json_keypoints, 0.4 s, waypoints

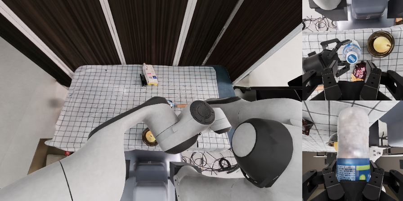R 246 -153 109, -27 90 -34, -96 -29 0, 60. L 245 -150 249, 0 0 -100, 6 100 0, 58. Camera 144 -22 865, 40 2 -91, 3 -100 -1
{"right": {"points": [279.2, -261.4, 149.1, 285.0, -141.7, 108.5, 207.9, -165.0, 108.7]}, "left": {"points": [244.4, -149.9, 369.0, 246.8, -111.0, 249.0, 242.5, -189.1, 249.1]}}

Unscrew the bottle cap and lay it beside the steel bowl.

{"right": {"points": [279.1, -261.4, 149.3, 265.9, -147.5, 108.6, 227.0, -159.2, 108.7]}, "left": {"points": [245.4, -149.0, 326.5, 247.8, -110.1, 206.5, 243.5, -188.0, 206.5]}}
